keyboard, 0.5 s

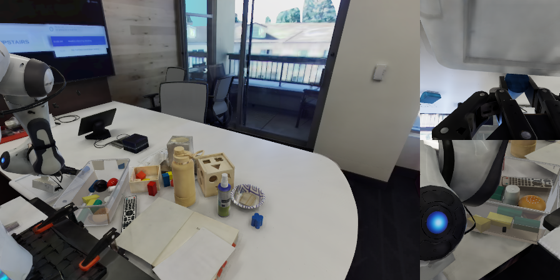R -687 632 930, 26 65 72, -94 0 34, 27. Camera 653, 0 44 90, 100 1 0

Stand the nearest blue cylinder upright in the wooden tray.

> a2 r53 s19 k2 e2 x27
